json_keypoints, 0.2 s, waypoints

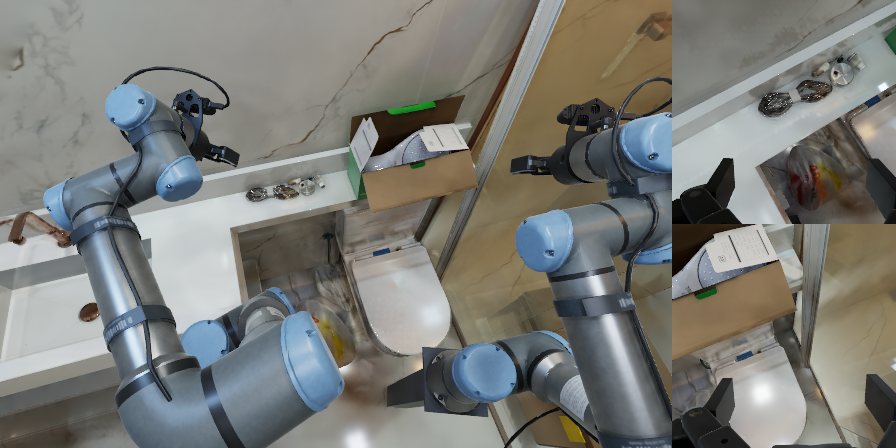R 376 -376 446, 51 -2 -86, -2 -100 1, 87. L 422 339 344, 39 -14 -91, -18 -98 8, 88. Camera -113 24 1046, 48 2 -88, 8 -100 2
{"right": {"points": [315.1, -374.3, 549.9, 376.7, -322.8, 445.9, 374.8, -429.8, 446.8]}, "left": {"points": [375.1, 356.5, 453.3, 412.1, 286.5, 348.4, 431.9, 391.8, 340.2]}}

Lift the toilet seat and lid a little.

{"left": {"points": [425.6, 307.1, 341.6, 434.2, 227.3, 237.5, 478.5, 324.1, 222.5]}}
